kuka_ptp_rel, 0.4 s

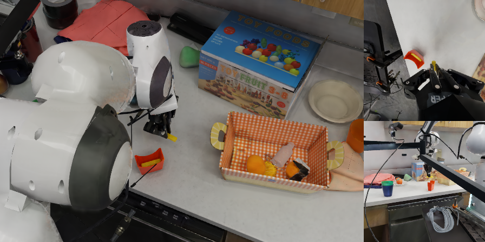R joints 27 14 -1 -127 -9 137 111, 487 207 104, -2 -13 -99, 98 20 -4, 12. Camera 66 -216 1060, 42 36 -84, 66 -76 0

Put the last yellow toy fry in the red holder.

PTP_REL {A1 -1.66, A2 -5.17, A3 1.90, A4 -6.41, A5 3.56, A6 2.78, A7 -19.19}
GRIP(0.0)
